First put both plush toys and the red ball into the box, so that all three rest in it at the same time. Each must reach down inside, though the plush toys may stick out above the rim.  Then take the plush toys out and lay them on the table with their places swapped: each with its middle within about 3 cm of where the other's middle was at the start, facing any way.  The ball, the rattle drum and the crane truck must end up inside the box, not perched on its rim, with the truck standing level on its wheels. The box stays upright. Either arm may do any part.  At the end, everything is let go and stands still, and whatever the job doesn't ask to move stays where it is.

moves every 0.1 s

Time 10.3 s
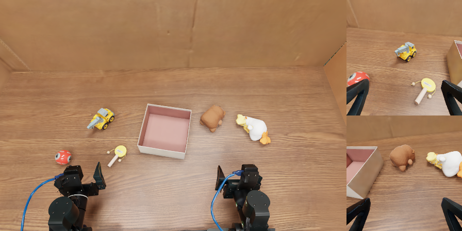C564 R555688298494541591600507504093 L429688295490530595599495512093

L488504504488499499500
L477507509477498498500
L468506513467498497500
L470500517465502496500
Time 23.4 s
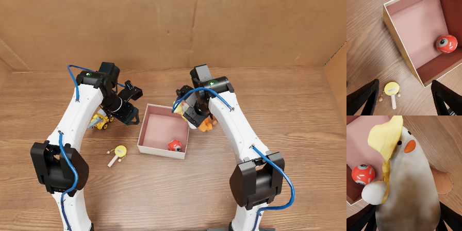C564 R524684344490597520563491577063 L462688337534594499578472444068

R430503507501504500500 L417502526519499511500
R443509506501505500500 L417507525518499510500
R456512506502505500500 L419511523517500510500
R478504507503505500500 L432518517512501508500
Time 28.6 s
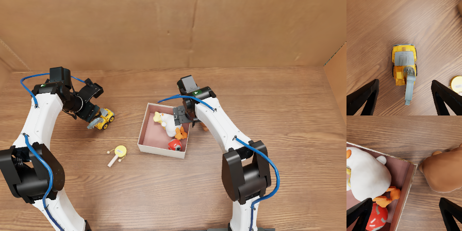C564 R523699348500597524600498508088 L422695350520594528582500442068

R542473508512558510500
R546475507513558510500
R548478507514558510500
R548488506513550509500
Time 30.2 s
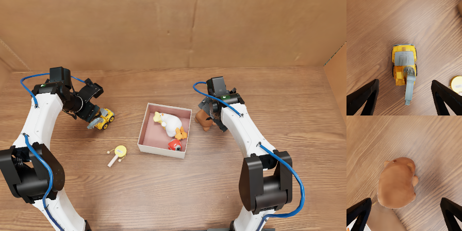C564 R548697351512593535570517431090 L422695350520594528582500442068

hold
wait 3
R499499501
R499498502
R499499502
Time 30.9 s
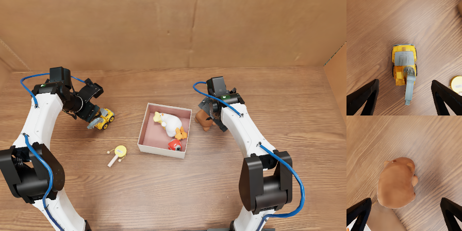C564 R548697351512593535570517431090 L422695350520594528582500442068

hold
hold
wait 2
R489505503500508500500
R478509507500516500500
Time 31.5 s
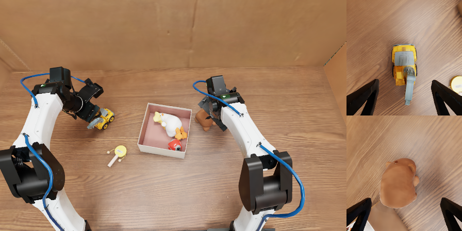C564 R546695352513592536568518429090 L422695350520594528582500442068

R480526513500515500500
R490547515498513500500
R504556512497509499500
R508553510497506499500
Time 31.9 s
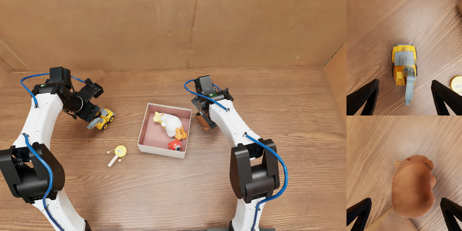C564 R541703359515591538561521424090 L422695350520594528582500442068

R508545505496503498500
R509545499494502498500
R510538495494502498500
R509530492494502498500
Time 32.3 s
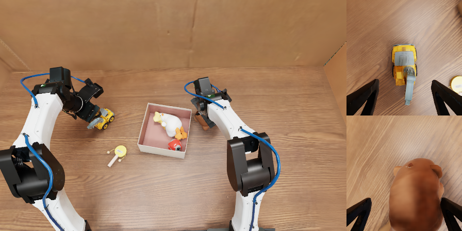C564 R541709362516591538560522423090 L422695350520594528582500442068

R507525490494501498500
R506525491494501498500
R506525491494501498500
R506525491494501498500
R505521491495501499495
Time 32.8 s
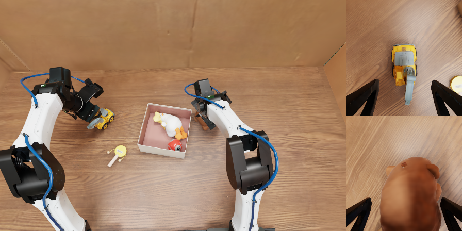C564 R543713360517592535560518422089 L422695350520594528582500442068

R504513495497501499495
R502504499500501500490
R500500501501500500490
R500500499500500500490
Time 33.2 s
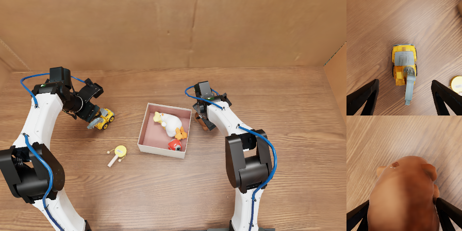C564 R543715359518593534560517421076 L422695350520594528582500442068

R500500499500500500490
R500499499500500500490
R500499499500500500490
R500499499500500500490
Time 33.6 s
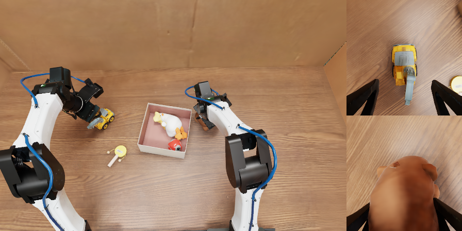C564 R543715359518593534560517421067 L422695350520594528582500442068

R500499500500500500490
R500499500500500500495
R500499500500500500495
R497474503503500501495
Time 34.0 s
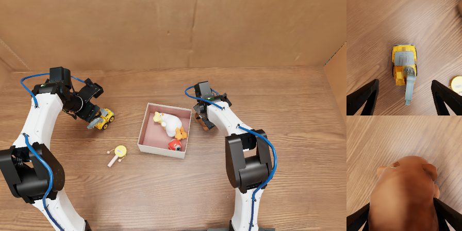C564 R543715359518593533560517421067 L422695350520594528582500442068

R495449506505500503505
R492424506506498503500
R487404512510497504500
R480397510510492504500
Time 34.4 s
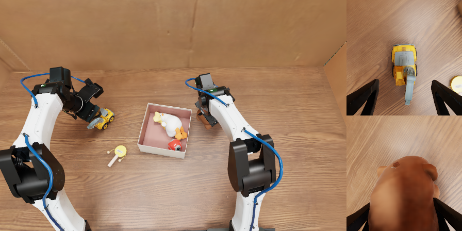C564 R544701356519594529560512421067 L422695350520594528582500442068

R475403504507488503500
R462420495503479502500
R449432491500471502500
R434445484500461503500
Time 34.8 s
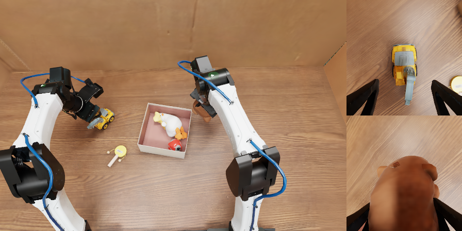C564 R535678353514595529573510432067 L422695350520594528582500442068

R425456483501454504500
R421475477499449504500
R420480475501446504500
R420492473503446504500
